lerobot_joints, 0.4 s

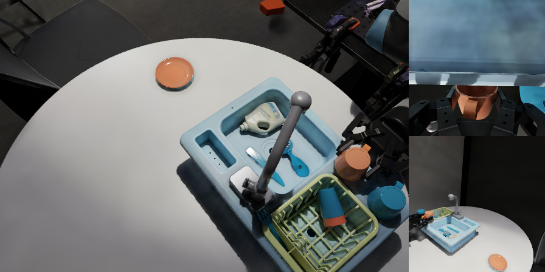R joints -169 -62 135 -80 106 -1, 538 170 135, 99 -9 11, 9 100 1, 52. Camera 925 178 753, -30 -34 -89, -75 67 0
{"j1.pos": -169.4, "j2.pos": -61.5, "j3.pos": 135.2, "j4.pos": -80.0, "j5.pos": 105.5, "j6.pos": -1.1, "grip.pos": 62}

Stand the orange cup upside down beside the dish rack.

{"j1.pos": -169.2, "j2.pos": -59.7, "j3.pos": 134.9, "j4.pos": -81.5, "j5.pos": 105.6, "j6.pos": -0.8, "grip.pos": 77}
